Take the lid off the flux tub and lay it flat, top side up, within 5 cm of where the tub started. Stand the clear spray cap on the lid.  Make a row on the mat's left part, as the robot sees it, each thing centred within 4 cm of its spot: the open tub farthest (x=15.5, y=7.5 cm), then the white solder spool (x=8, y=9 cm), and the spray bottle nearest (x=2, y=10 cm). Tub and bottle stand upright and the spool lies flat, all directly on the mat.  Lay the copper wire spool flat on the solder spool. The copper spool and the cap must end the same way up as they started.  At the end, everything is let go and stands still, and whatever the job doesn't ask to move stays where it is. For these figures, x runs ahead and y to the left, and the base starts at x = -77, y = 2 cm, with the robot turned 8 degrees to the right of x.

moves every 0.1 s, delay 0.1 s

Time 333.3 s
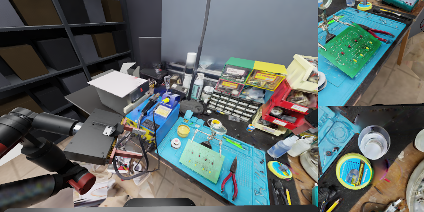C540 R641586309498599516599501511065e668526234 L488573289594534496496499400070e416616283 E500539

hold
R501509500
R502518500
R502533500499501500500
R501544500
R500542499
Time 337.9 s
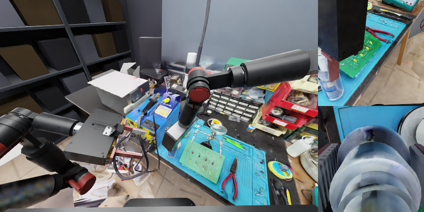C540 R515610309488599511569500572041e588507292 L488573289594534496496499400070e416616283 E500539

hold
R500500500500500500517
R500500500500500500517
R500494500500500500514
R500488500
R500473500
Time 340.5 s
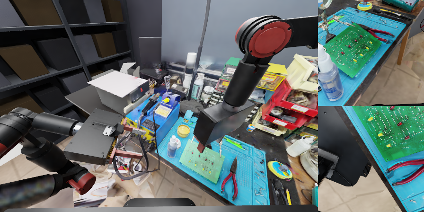C540 R541582292500600500590500544070e607493275 L488573289594534496496499400070e416616283 E500539

hold
hold
hold
hold
hold
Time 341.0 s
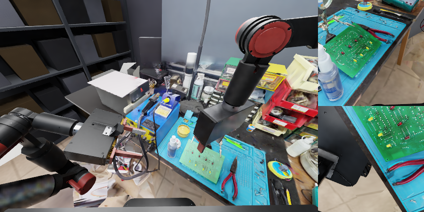C540 R541582292500600500590500544070e607493275 L488573289594534496496499400070e416616283 E500539

done
